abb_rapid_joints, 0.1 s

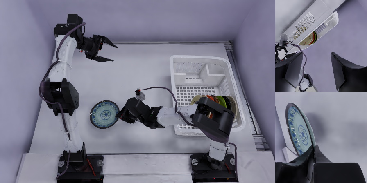R joints 63 108 57 12 11 76, 219 138 75, 51 61 -61, -9 -67 -74, 5. L joints -1 120 130 -79 43 -66, 434 159 286, 23 -69 -69, 76 -32 57, 55. Camera -161 48 968, 50 -1 -87, -1 -100 0
T_ROB_R: MoveAbsJ [62.8,107.8,57.4,12.2,10.7,76.4], vmax, fine, tool0;
T_ROB_R: g_MoveTo 4.6;
T_ROB_L: MoveAbsJ [-1.1,120.5,129.5,-79.0,43.4,-65.7], vmax, fine, tool0;
T_ROB_L: g_MoveTo 55.5;

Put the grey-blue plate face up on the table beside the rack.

T_ROB_R: MoveAbsJ [63.1,112.3,54.6,19.1,11.1,76.3], vmax, fine, tool0;
T_ROB_R: g_MoveTo 0.0;
T_ROB_L: g_MoveTo 54.6;
